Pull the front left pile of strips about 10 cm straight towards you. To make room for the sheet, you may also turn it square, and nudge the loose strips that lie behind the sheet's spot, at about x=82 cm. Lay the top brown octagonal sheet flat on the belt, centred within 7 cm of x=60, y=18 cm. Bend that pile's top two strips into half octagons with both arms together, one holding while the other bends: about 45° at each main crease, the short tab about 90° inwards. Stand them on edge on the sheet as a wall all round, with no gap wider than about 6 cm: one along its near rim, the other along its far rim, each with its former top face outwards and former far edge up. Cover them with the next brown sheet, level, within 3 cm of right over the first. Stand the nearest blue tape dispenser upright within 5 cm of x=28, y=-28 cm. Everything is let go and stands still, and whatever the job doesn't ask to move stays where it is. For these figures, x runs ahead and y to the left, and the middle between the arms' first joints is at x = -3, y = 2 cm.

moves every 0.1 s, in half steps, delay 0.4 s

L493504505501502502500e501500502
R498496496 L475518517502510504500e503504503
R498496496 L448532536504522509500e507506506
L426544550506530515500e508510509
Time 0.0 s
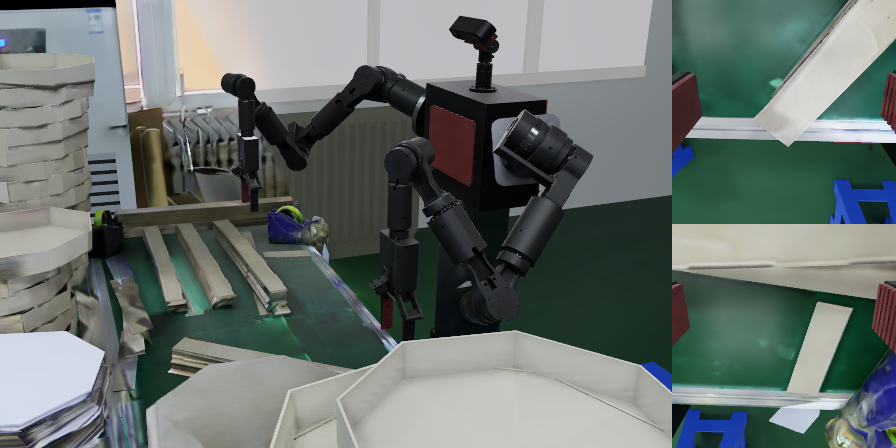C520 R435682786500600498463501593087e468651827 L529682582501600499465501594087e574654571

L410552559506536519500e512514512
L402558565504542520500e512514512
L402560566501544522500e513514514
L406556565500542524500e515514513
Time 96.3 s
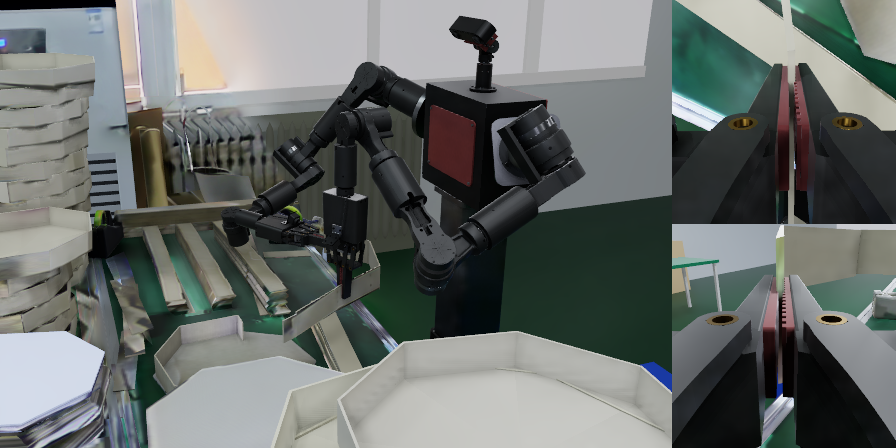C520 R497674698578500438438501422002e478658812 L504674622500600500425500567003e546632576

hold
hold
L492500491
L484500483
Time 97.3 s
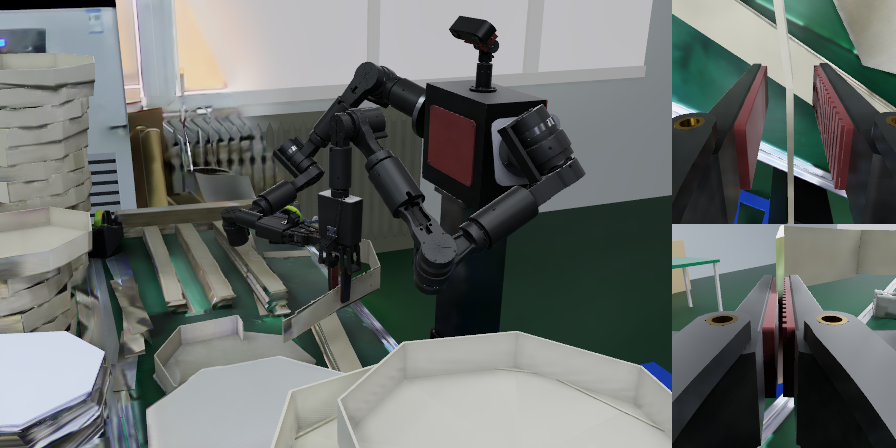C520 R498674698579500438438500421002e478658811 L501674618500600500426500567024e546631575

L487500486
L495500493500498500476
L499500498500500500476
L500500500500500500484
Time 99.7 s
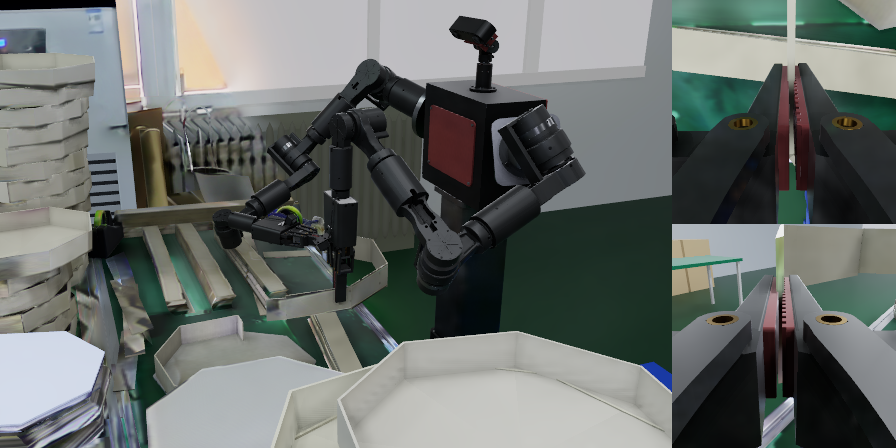C520 R498674698584500446446500416002e475653802 L502673616499600500467500594002e548629572

R500496500500496500499 L503498503500506500498
L503498503500508500498
L503496503500508500498
R500498500 L504496500500508500498
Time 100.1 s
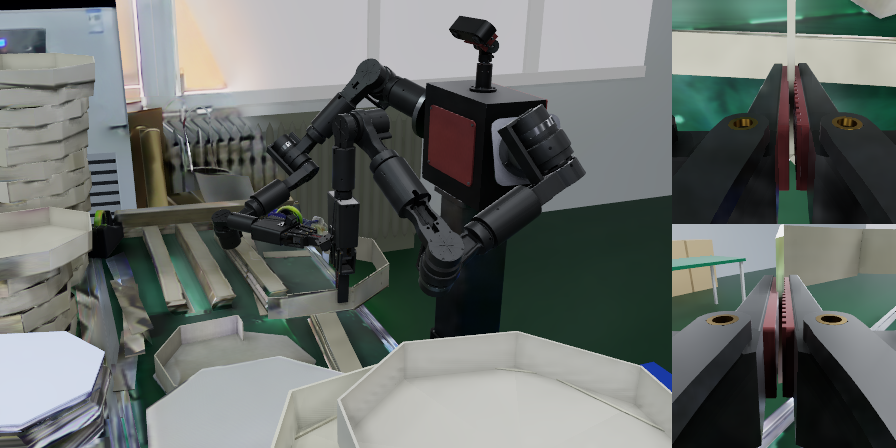C520 R498674698585500447447500415002e474652800 L503674616499600500472500596002e548629571

R500496500500498500499 L505498502500506500498
L503498503500506500498
L503498503500508500498
R501498502500498500499 L503498503500508500498
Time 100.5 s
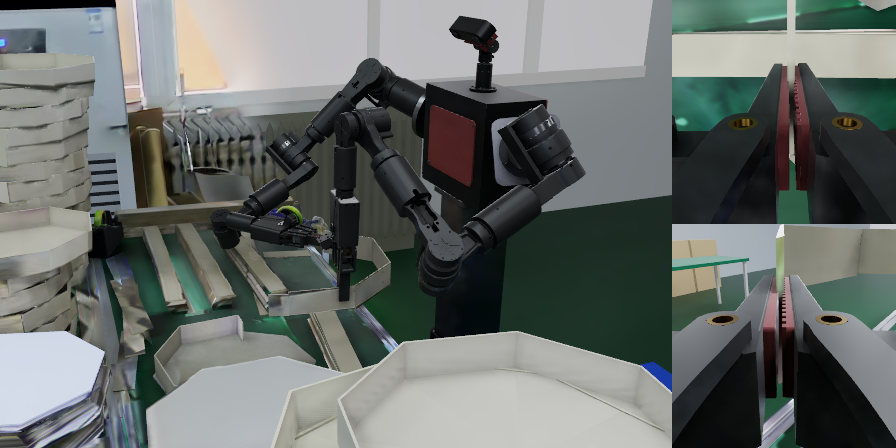C520 R498674698585500448448501415002e474651799 L504673617500600500478499598002e548629571

R500498500 L503498501
hold
hold
hold
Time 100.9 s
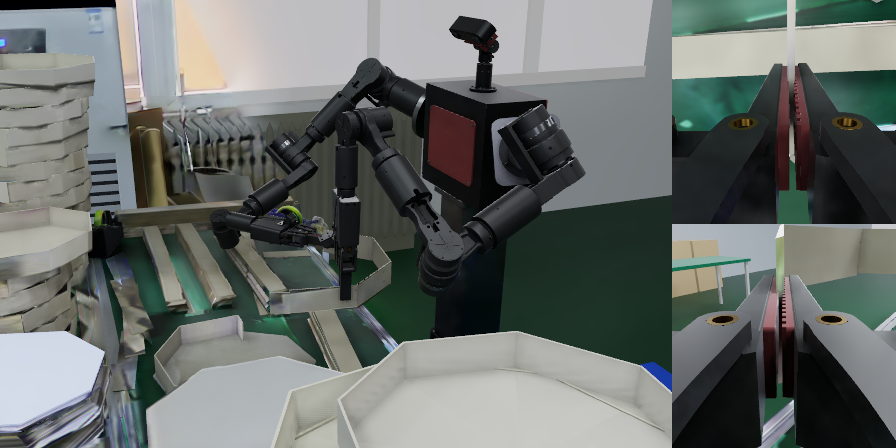C520 R498673698586500448448501414002e474651798 L504673617500600500482499598002e548629571

hold
L500498500500502500524
L501498502500502500524
R505500502 L488500498499500503521
R511498500 L476500495498500505507
R513498501 L471500493499500507500
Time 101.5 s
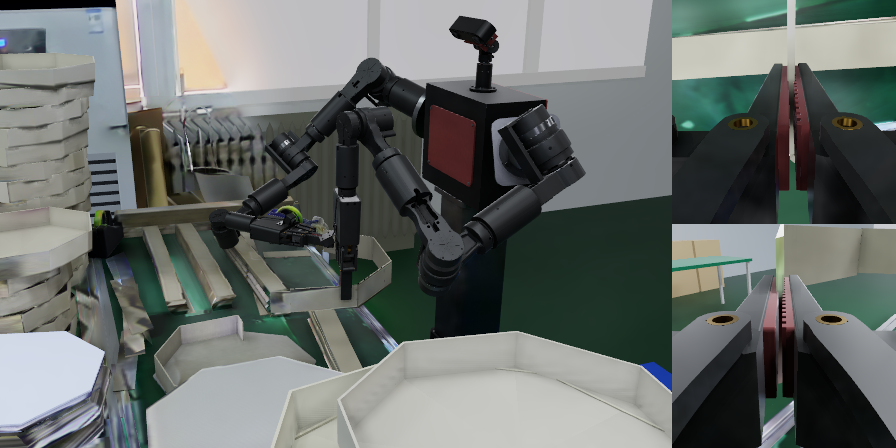C520 R498673698586500449449501414002e474650797 L504673617500600500484500599003e548629571

R513500501 L471500493499500507500
R512500502 L471500493499500507500
R509500500 L476500495
R511500500 L478500494500500504500
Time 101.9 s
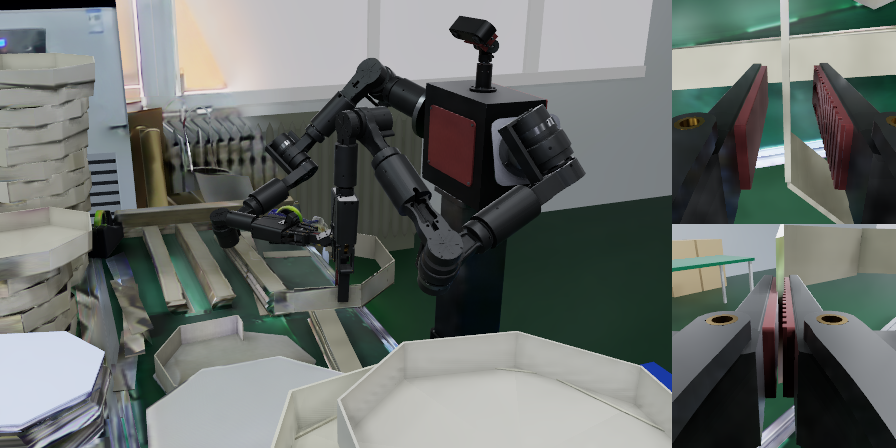C520 R500673698586500450450501414002e474651798 L501672617496600500484500599024e548628571

R513500499 L473498494499500507500
R513500499 L471500493499500507500
R511500500 L471500493499500507500
R512500502 L471500493499500507500
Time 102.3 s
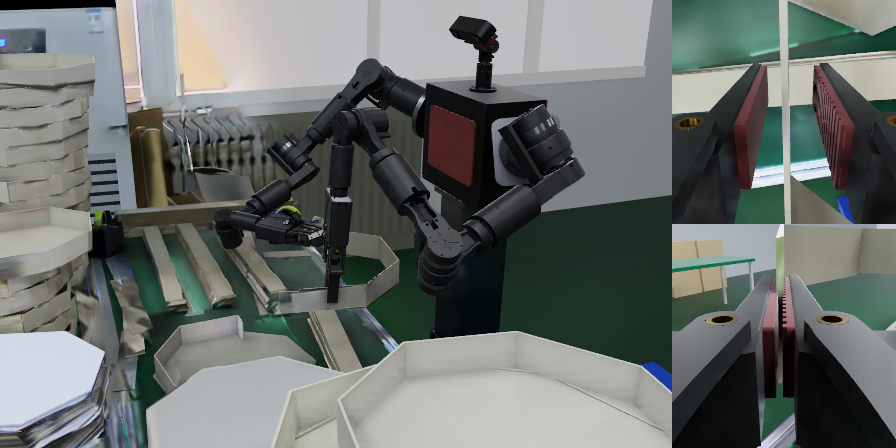C520 R502673698586500450450501414002e475653800 L496672616492600499484500599024e548628571

R512500502 L478500494
R511500500 L476500495500500504500
R511498500 L473500494499500507500
R511498500 L471500493499500507500
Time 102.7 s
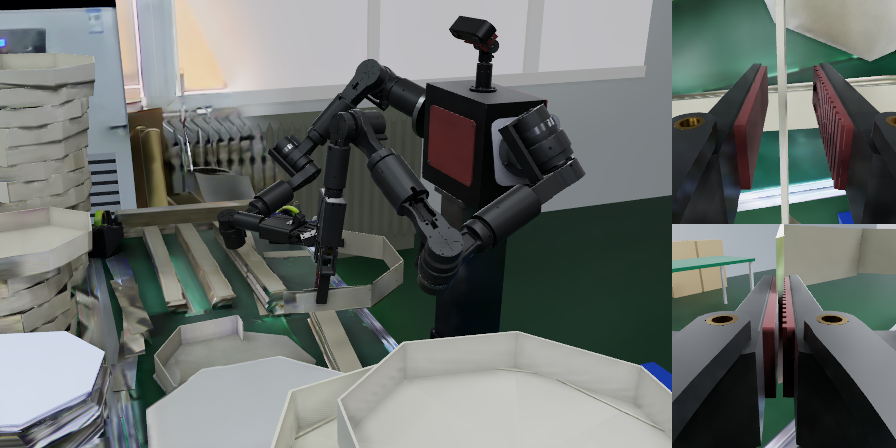C520 R505673698586500450450501414002e476654802 L489672614487599498484500599024e548627570

R513500501 L471500493499500507500
R513500501 L471500493499500507500
R509500500 L476500495
R504500500 L488500497501500502476
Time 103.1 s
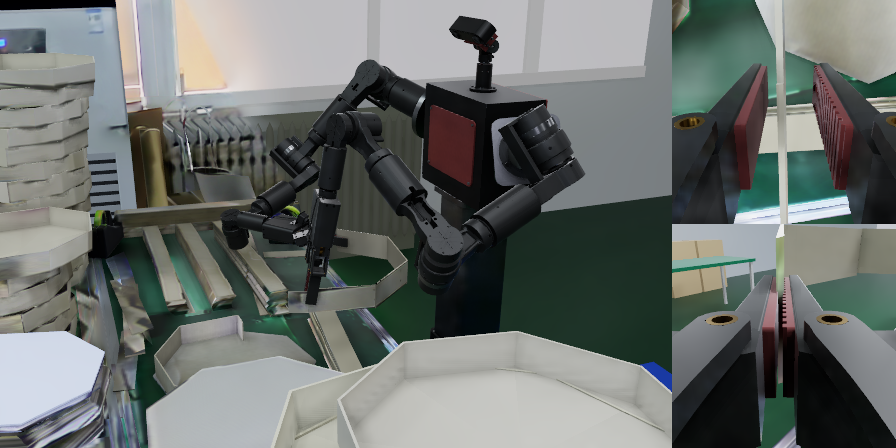C520 R507673698586500450450501414002e477656803 L484672613483598498484500599024e548627570

L497498499501500502476
L500500500501500502484
hold
hold
